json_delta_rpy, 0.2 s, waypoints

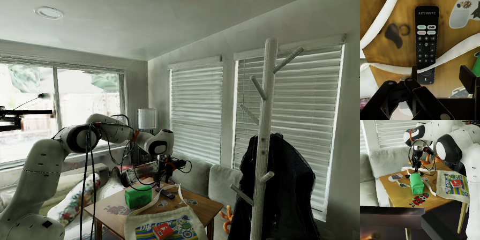R 652 110 77, 2 16 -99, -100 0 -3, 62. Camera -34 -735 609, 70 71 -13, 71 -70 0

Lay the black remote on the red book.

{"arm": {"position": {"x": 10.3, "y": -1.1, "z": -23.6}, "rotation": {"roll": -5.1, "pitch": 1.0, "yaw": 1.0}, "grip": 0.71}}
